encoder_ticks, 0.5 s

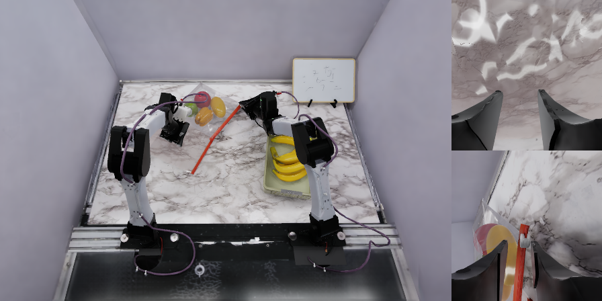R joints 19 135 87 25 -4 70, 581 -63 49, 85 35 -41, -24 -44 -87, 30. L joints -8 115 80 -37 9 17, 404 242 21, 28 -18 -94, -45 -89 4, 41. Camera -163 41 951, 49 -1 -87, -1 -100 1
2261,3589,3033,2337,2007,2842,30,1962,3358,2955,1626,2154,2246,41

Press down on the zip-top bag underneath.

2259,3598,3035,2336,2004,2845,30,1962,3373,2960,1639,2154,2240,41
